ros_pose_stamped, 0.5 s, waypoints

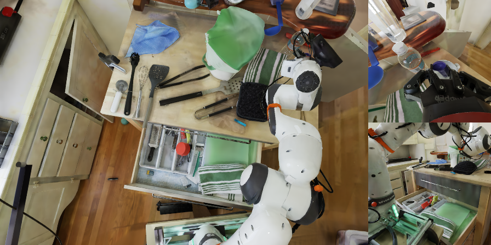R 794 -514 107, 61 -50 -61, -75 -61 -25, 44. Camera 342 88 914, 23 -2 -97, -9 -100 0
pose: {position: {x: 0.7943, y: -0.5140, z: 0.1070}, orientation: {x: 0.786, y: -0.435, z: 0.431, w: 0.081}}
gripper: {position: 0.0441}

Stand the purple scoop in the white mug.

pose: {position: {x: 0.7936, y: -0.5131, z: 0.1084}, orientation: {x: 0.787, y: -0.435, z: 0.430, w: 0.080}}
gripper: {position: 0.0036}
